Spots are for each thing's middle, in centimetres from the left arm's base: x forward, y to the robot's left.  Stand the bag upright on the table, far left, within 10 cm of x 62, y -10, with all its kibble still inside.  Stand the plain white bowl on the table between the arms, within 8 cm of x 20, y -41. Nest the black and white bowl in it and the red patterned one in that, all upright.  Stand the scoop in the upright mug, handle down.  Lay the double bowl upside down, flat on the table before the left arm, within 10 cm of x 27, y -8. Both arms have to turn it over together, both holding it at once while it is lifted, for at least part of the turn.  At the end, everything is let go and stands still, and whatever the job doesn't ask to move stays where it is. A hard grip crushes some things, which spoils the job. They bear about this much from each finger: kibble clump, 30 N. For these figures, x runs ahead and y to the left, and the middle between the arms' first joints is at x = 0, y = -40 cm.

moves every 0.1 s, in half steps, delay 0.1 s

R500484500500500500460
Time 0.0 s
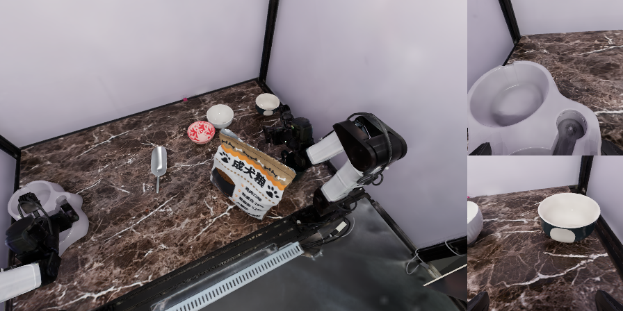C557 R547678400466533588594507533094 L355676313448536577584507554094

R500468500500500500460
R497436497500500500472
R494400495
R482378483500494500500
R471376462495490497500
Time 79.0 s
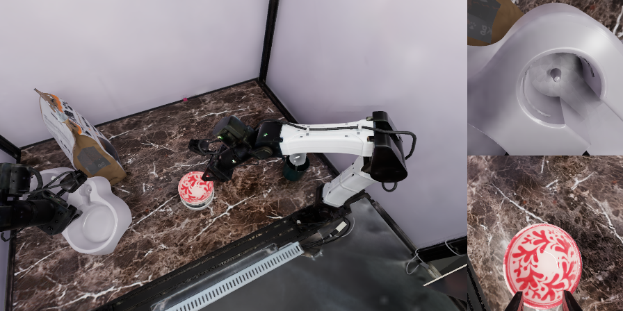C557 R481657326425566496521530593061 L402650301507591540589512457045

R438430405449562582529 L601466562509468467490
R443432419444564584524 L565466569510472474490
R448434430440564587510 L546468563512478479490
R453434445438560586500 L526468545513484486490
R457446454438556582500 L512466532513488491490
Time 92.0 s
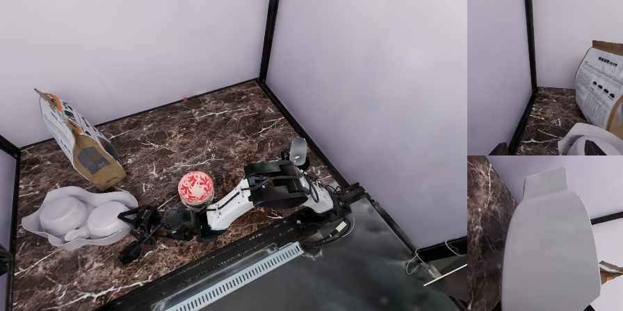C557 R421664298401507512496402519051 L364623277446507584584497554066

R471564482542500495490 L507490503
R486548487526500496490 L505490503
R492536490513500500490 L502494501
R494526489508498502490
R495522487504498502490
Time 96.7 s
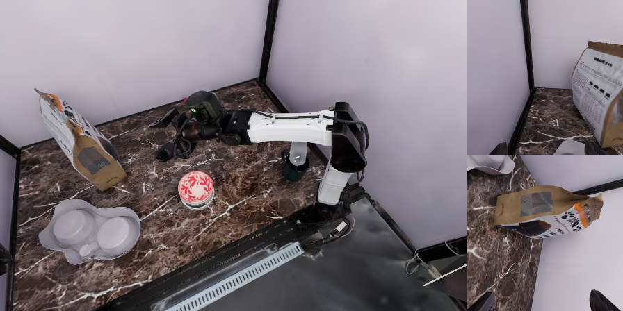C557 R447630351407537506467412533084 L365622277448507585585498552067

R527522488493496490500
R528520491494496489500
R528522493496498489500
R525518494495498491500
R518516495496498494500
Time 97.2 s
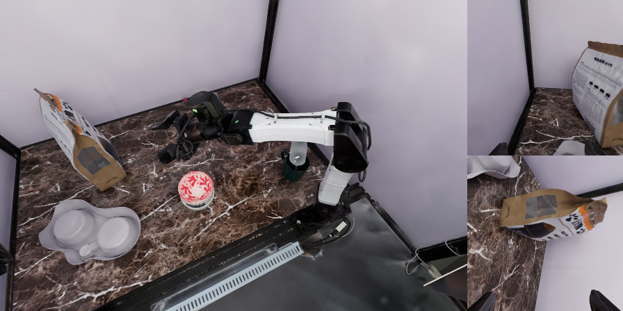C557 R450631349408539503464413534084 L365622277448507585585498552067

R507512499
R501508503
R499504502
R499504502
hold
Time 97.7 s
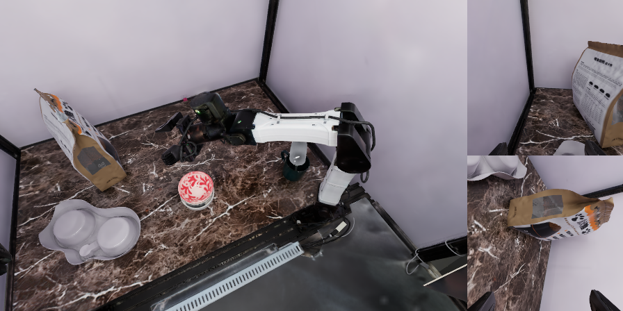C557 R451632349409541502462414535084 L365622277448507585585498552067

hold
hold
hold
hold
hold
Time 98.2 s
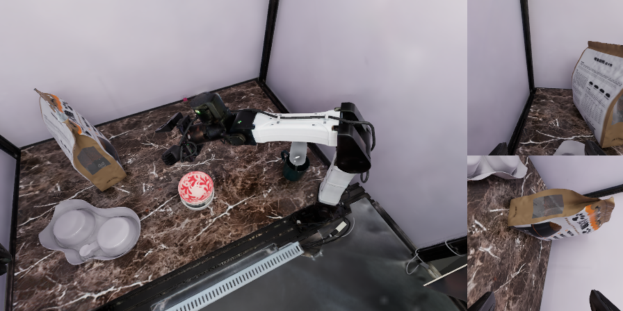C557 R451633349409541502462414535084 L365622277448507585585498552067

hold
hold
hold
hold
hold
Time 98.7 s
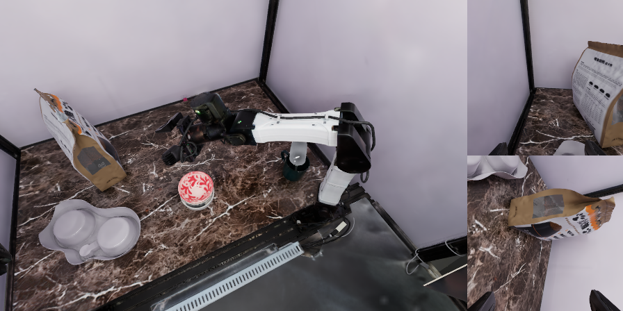C557 R451633349409541502462414535084 L365622277448507585585498552067

done
